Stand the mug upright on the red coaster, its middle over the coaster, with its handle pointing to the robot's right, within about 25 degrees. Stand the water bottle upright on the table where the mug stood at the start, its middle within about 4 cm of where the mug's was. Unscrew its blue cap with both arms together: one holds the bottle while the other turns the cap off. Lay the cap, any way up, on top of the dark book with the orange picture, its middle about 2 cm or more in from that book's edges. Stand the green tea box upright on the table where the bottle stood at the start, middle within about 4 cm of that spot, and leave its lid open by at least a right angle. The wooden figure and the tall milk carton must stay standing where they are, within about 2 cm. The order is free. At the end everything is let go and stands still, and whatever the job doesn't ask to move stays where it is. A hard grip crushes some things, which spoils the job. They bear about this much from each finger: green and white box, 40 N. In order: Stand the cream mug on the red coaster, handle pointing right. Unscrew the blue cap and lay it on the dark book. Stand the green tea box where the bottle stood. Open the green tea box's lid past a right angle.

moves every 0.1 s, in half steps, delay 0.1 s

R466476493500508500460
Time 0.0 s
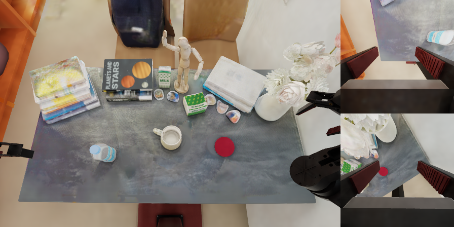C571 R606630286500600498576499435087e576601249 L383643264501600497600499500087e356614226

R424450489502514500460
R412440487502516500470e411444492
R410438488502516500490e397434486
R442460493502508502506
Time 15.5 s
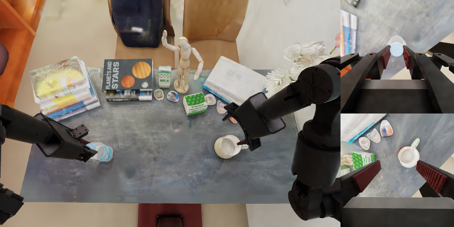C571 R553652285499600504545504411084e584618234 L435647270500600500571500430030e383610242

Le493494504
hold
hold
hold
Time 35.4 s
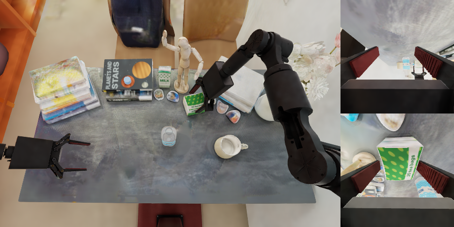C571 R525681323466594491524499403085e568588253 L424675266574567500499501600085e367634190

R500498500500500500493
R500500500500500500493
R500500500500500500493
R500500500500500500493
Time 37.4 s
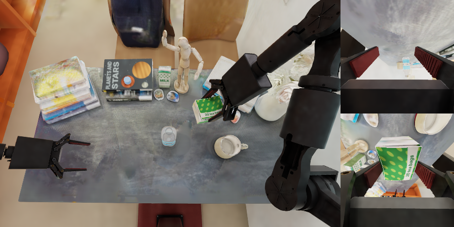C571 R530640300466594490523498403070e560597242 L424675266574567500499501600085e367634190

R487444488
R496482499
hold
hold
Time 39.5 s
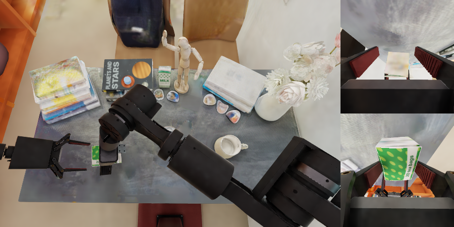C571 R440667265464593496510499400070e546583235 L424675266574567500499501600085e367634190

R496544503500516498500e493492495
R499526504502510498500e498494498
R500510502e498496500
hold
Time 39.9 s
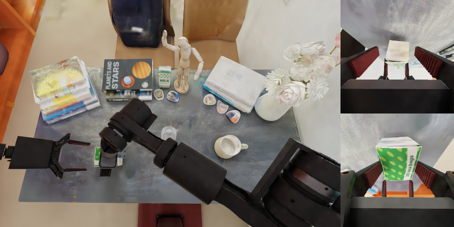C571 R439675265466594499500499400070e544582234 L424675266574567500499501600085e367634190

hold
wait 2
R500504500
R500508500
R500510500
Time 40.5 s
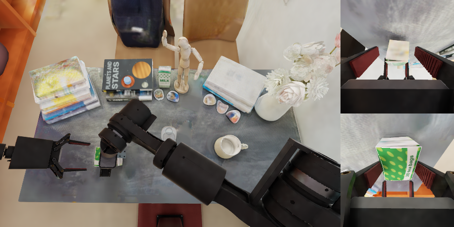C571 R439676266466594500499500400070e544581234 L424675266574567500499501600085e367634190

R500510500
R500508500
R500506500
R500506500
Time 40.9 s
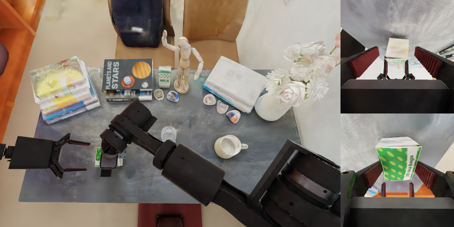C571 R439678265466594500499499400070e543581233 L424675266574567500499501600085e367634190

R500506500
R500506500
R502506500
R500504500
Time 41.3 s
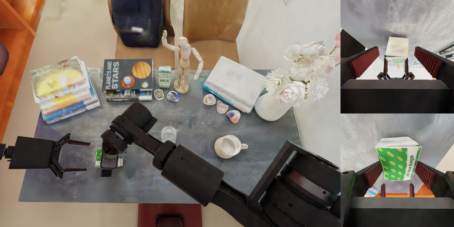C571 R438679265466594499499499400070e543581233 L424675266574567500499501600085e367634190

R500504500
R500504500
R500506500
R500506500
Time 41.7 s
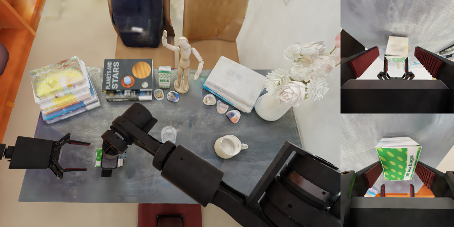C571 R438680265465594500500499400070e542581233 L424675266574567500499501600085e367634190

R502506500
R502504500
R500504500
R500502500500500500514
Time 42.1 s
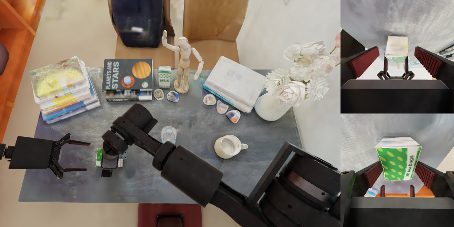C571 R438680265465594500500499400070e542581232 L424675266574567500499501600085e367634190

R500502502500500500512
R500502502500498500510e503492505
hold
hold
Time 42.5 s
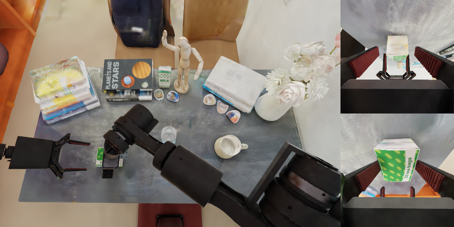C571 R439681265466594499500499400081e542581232 L424675266574567500499501600085e367634190

hold
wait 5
Re507508503 L527524503e517506494
Re507508503 L580566504e549516488
L592572500e556516487
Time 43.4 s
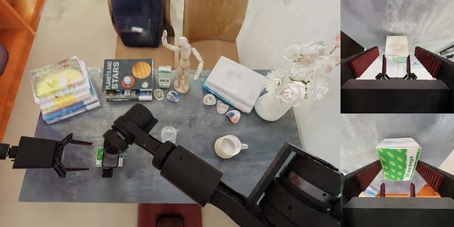C571 R438681266465594500500500400081e542580232 L428679267574567501499500600085e369635189

L552536496e531508492
L516508497
hold
hold
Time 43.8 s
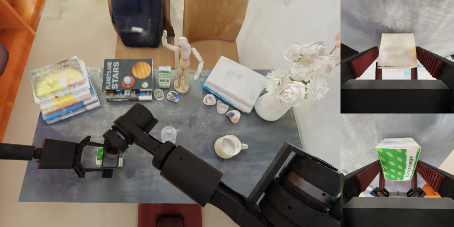C571 R438681266465594500500500400081e542581232 L437686266575567500500501600085e375636188

hold
Re507508503 L500500500500500500495
Re507508503 L500500500500500500495
L500500500500500500493
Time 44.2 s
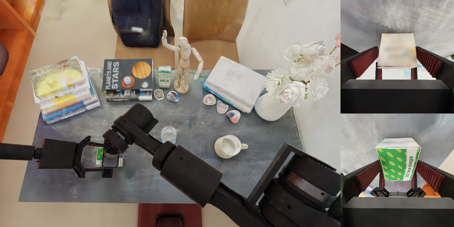C571 R438681266465594500500500400081e542581232 L437686266575567500500501600083e375636188

L500500500500500500493
L500500500500500500493
L500500500500500500493
L500500500500500500493
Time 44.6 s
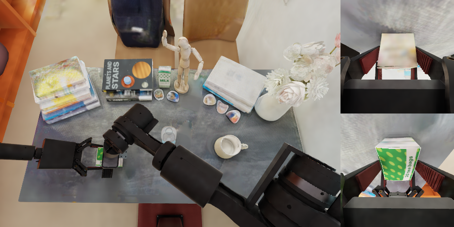C571 R438681266465594500500500400081e542581232 L437686266575567500500501600072e375636188

L500500500500500500493
L500500500500500500493
L500500500500500500493
L500500500500500500493
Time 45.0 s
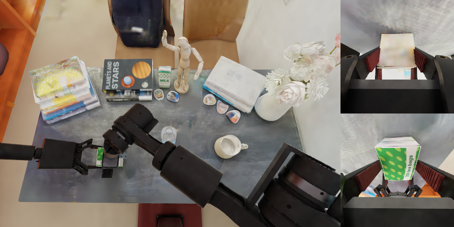C571 R438681266465594500500500400081e542581232 L437686266575567500500501600064e375636188

L500500500500500500495
L500500500500500500495
L500500500500500500506
hold
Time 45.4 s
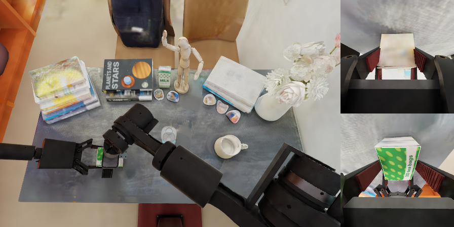C571 R438681266465594500500500400081e542581232 L437686266575567500500501600064e375636188

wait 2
R500494510500500502500e509506506
R500490520501500504500e511502512
R499492515
R501488514499502506500
R499480515500502508500
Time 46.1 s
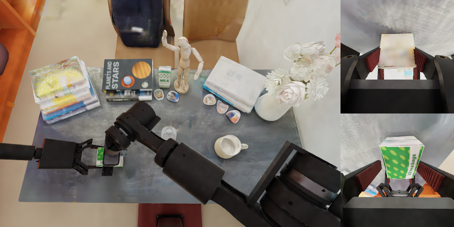C571 R438679267463593499501499400081e544583233 L437686266575567500499501600064e375636188

R500474518500500512500
R500472520501500514500
R502468530501500514500
R503466536500500512500e538506529
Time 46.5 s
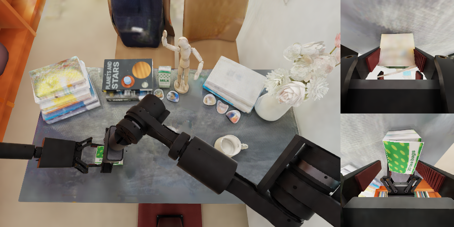C571 R437673270455589498501499400082e551588238 L437686268574567501498500600064e375636188

R503474534500502510500e527496525
R503486534502500508500
R505490534501500506500
R505490534501502506500
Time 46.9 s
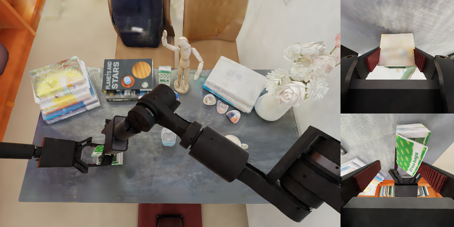C571 R437668277448586499501500400084e556589242 L437686268574567501499500600064e375636188

R500490522
R500496522498502502500
R499498527499502504500
R500500531
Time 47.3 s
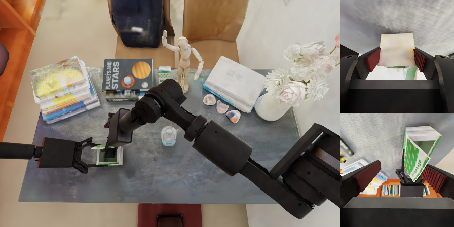C571 R438667282446584499501500400083e557588243 L437686268574567501499500600064e375636188

R500500529499500504500
R500498529
R500500529499502504500
R498498529
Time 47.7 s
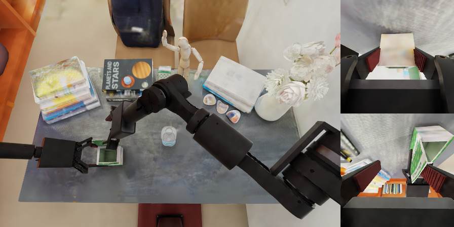C571 R438667289444583499501500400083e556585243 L437686268574567501499500600064e375636188

R500500518498502502500
R500464500e520496516
R500430488
R501416484
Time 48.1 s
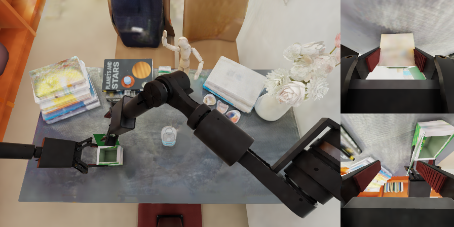C571 R437663290442582499499498400083e556583245 L437686268574567501499500600064e375636188

R501416484
R500452492
R500486500
hold
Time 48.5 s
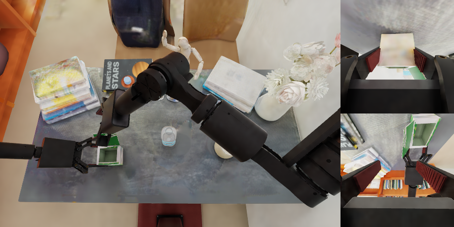C571 R437648288442581500500499400083e559581248 L437686268574567501499500600064e375636188

hold
L500500500500500500522
L500500500500500500522
L500500500500500500517
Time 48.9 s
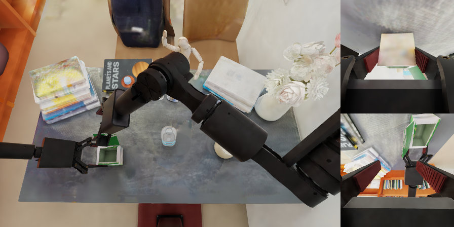C571 R437648288442581500500499400083e559581248 L437686268574567501499500600073e375636188

L500500500500500500506
hold
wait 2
L482484502
L464466501
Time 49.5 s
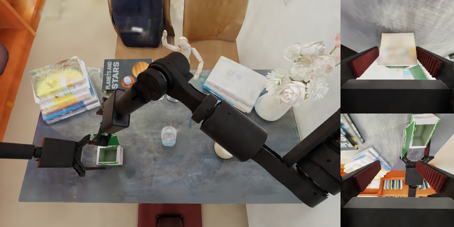C571 R437648288442581500500499400083e559581248 L437685267575567501499500600084e375636188

L449456502
L443450501
L439448502
L439448502
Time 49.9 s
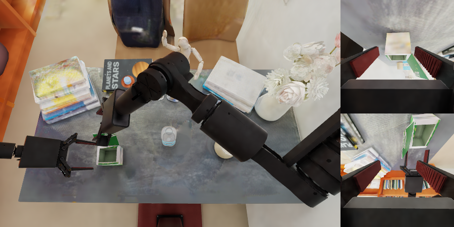C571 R437648288442581500500499400083e559581248 L427676267575566500500500600084e370635190

L464470501
L486490503
hold
hold
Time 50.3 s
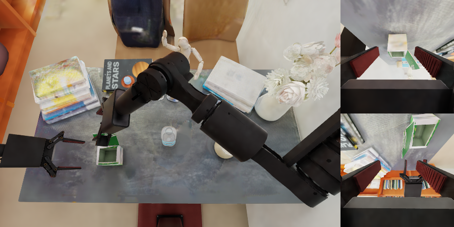C571 R437648288442581500500499400083e559581248 L421671267574567501499500600084e365633191

hold
hold
hold
hold
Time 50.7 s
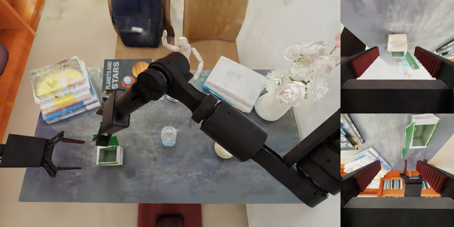C571 R437648288442581500500499400083e559581248 L421671267574567501499500600084e365633191

hold
hold
hold
hold
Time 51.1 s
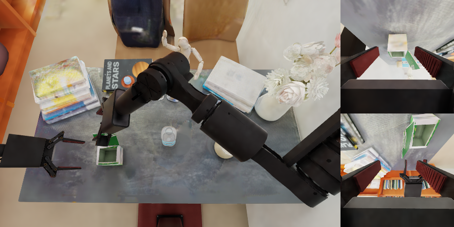C571 R437648288442581500500499400083e559581248 L421671267574567501499500600084e365633191

hold
hold
hold
hold
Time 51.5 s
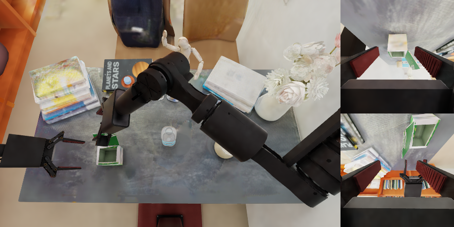C571 R437648288442581500500499400083e559581248 L421671267574567501499500600084e365633191

done
